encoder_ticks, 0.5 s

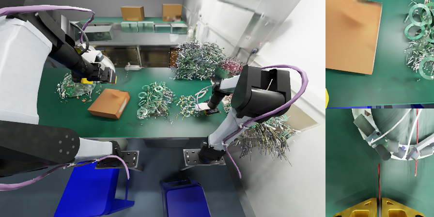R joints -20 102 59 -47 0 -117, 277 -331 12, 0 0 -100, 99 13 0, 0. L joints 12 77 97 -84 7 12, 271 264 297, 44 -3 -90, -4 -100 1, 93. Camera -85 -1 552, 61 -2 -80, -3 -100 1
1823,3204,2717,1513,2050,714,0,2180,2921,3148,1089,2127,2183,93

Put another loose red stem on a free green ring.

1856,3168,2868,1318,2048,761,0,2180,2921,3148,1089,2127,2183,93
